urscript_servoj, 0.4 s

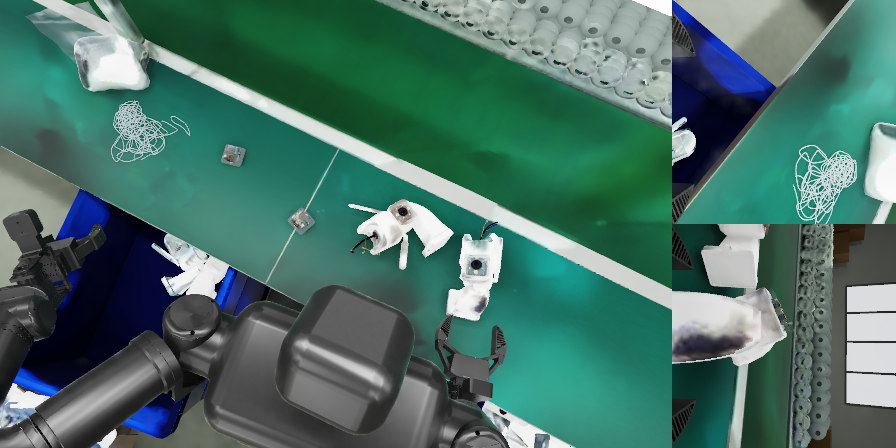R joints 78 -21 -4 -137 -11 -25 -7, 220 -255 487, 98 10 -18, 10 -99 0, 94. L joints 121 23 74 -131 98 8 1, 89 637 512, 52 36 -78, 56 -83 0, 94. Camera 85 20 1554, 20 7 -98, 34 -94 0
servoj([1.3592, -0.3718, -0.0769, -2.3978, -0.1853, -0.4284, -0.1275]) # right
rq_move(0) # right
servoj([2.1087, 0.4031, 1.2901, -2.2929, 1.7180, 0.1316, 0.0203]) # left
rq_move(0) # left

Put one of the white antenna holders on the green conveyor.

servoj([1.3458, -0.3898, -0.0493, -2.3863, -0.1672, -0.4305, -0.1610]) # right
